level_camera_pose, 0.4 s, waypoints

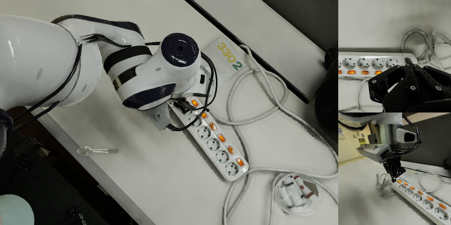R 7 944 287, -4 100 2, -59 -4 80, 0. Camera 1039, 0 97 26, 100 0 0
R502736322496600502441496580000

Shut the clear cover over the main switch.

R503740324497600503440495580000
